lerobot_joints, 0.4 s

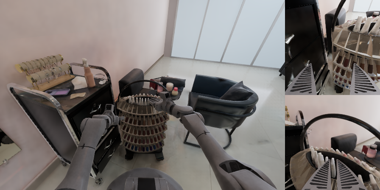R joints -53 -8 -13 -78 5 -20 23, 609 -36 791, 81 51 -31, 53 -85 0, 16. L joints 67 0 0 -103 1 55 1, 516 231 690, 77 2 -64, 1 -100 -1, 119. Base. Camera -115 23 1314, 83 1 -55, 1 -100 1
{"right_j1.pos": -52.9, "right_j2.pos": -8.4, "right_j3.pos": -13.0, "right_j4.pos": -78.0, "right_j5.pos": 5.0, "right_j6.pos": -19.6, "right_j7.pos": 22.6, "right_grip.pos": 13, "left_j1.pos": 67.0, "left_j2.pos": -0.5, "left_j3.pos": 0.3, "left_j4.pos": -103.0, "left_j5.pos": 0.7, "left_j6.pos": 55.5, "left_j7.pos": 0.9, "left_grip.pos": 99, "forward.pos": 0.0, "left.pos": 0.0, "turn_left.pos": 0.0}

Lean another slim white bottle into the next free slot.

{"right_j1.pos": -50.3, "right_j2.pos": -6.9, "right_j3.pos": -13.7, "right_j4.pos": -71.5, "right_j5.pos": 5.1, "right_j6.pos": -16.5, "right_j7.pos": 22.4, "right_grip.pos": 14, "left_j1.pos": 67.0, "left_j2.pos": -0.5, "left_j3.pos": 0.3, "left_j4.pos": -103.0, "left_j5.pos": 0.7, "left_j6.pos": 55.5, "left_j7.pos": 0.9, "left_grip.pos": 99, "forward.pos": -0.1, "left.pos": 0.0, "turn_left.pos": 0.0}
